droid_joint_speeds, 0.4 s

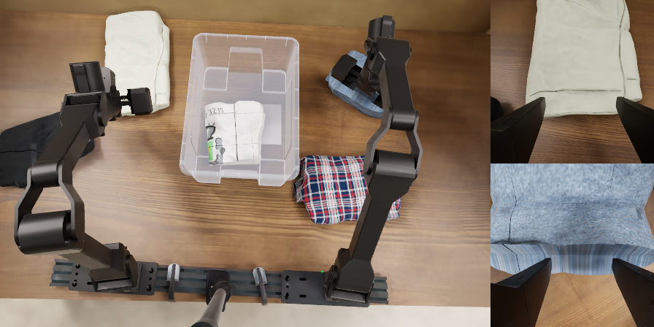R joints -6 132 113 -60 8 29, 489 -322 79, 18 -15 -97, -58 -81 2, 56. L joints 9 97 59 -14 3 0, 424 307 106, 61 5 -79, 13 -99 4, 64. Camera -13 -19 930, 32 0 -95, 5 -100 1

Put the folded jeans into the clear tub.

[0.04, 0.08, 0.18, 0.03, 0.10, 0.01, 0.35, 0.00, 0.00, 0.00, 0.00, 0.00, 0.00, 0.26]
